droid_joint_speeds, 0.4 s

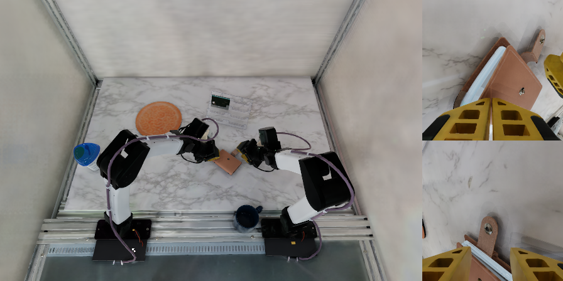R joints 17 89 32 4 -24 63, 309 -149 30, 43 53 -73, -48 -55 -68, 31. L joints -40 112 65 -12 26 -53, 287 -44 32, 6 -64 -77, 7 -77 64, 0. Camera -173 -10 954, 51 -1 -86, -1 -100 1

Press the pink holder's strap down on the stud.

[0.00, 0.00, 0.00, 0.00, 0.00, 0.00, 0.68, 0.00, 0.01, 0.02, -0.01, 0.00, -0.01, 1.00]
